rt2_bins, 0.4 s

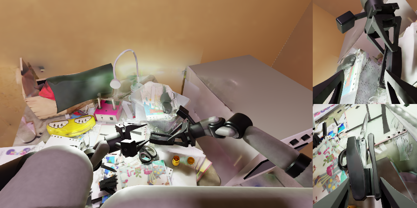R 413 -6 87, 2 84 -54, 89 -26 -37, 39. L 386 97 161, 48 -86 -17, -59 -18 -79, 55. Base. Camera 64 58 618, 72 0 -70, 1 -100 1

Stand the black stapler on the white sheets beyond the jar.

0 134 96 134 138 168 160 161 129 114 128 139 134 139 98 128 128 128
